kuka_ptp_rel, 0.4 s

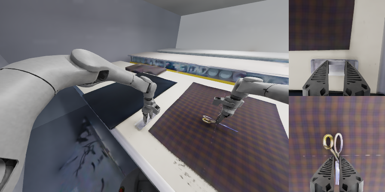R joints 26 -73 -89 -73 11 -42 73, 486 -559 67, -1 0 -100, 73 -68 0, 19. L joints -52 10 128 -81 -30 17 -56, 518 12 50, 1 2 -100, -75 66 0, 67. Base. Camera 53 26 633, 82 2 -57, 1 -100 -2

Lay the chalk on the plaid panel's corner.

R: PTP_REL {A1 4.63, A2 1.13, A3 -5.70, A4 -7.06, A5 3.54, A6 -5.34, A7 -3.34}
R: GRIP(0.0)
L: PTP_REL {A1 -0.72, A2 -1.12, A3 -0.96, A4 -4.40, A5 -1.63, A6 4.79, A7 1.57}
L: GRIP(57.3)
SET_base({forward 0.2, left 0.2, turn_left 0.05})
